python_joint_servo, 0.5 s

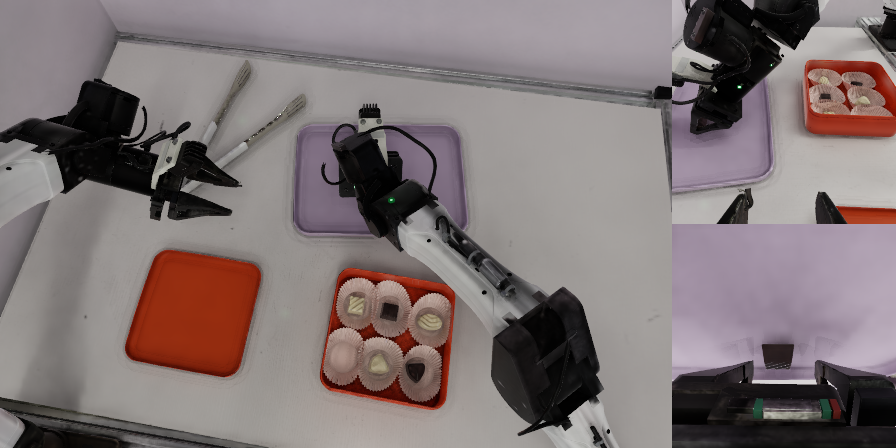R joints 42 156 134 -24 22 23, 541 4 28, 73 15 -67, -19 98 1, 51. L joints -9 110 80 -38 66 67, 377 188 169, 1 -92 -39, -100 -1 0, 35. Camera 131 -14 758, 36 7 -93, 15 -99 -1
right.servo_j([0.734, 2.725, 2.343, -0.415, 0.386, 0.401])
right.gripper.move(0.051)
left.servo_j([-0.150, 1.928, 1.394, -0.669, 1.151, 1.171])
left.gripper.move(0.035)

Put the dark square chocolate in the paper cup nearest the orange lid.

right.servo_j([0.722, 2.766, 2.401, -0.471, 0.359, 0.378])
right.gripper.move(0.050)
